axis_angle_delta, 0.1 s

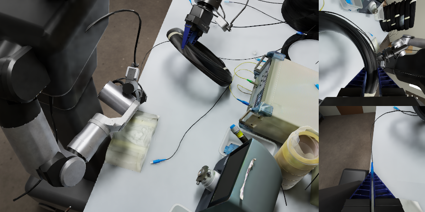R 111 146 32, -13 69 -71, 99 11 -8, 7. L 281 253 232, -16 -80 -58, -36 -50 79, 30. Camera 407 -479 1004, -16 52 -84, 96 29 0

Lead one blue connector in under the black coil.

right position: 0.0 0.0 0.0; rotation: -0.92 -0.39 0.01 0.1; gripper: 0.0
left position: 0.0 0.0 0.0; rotation: 0.84 0.34 0.42 0.1; gripper: 0.0
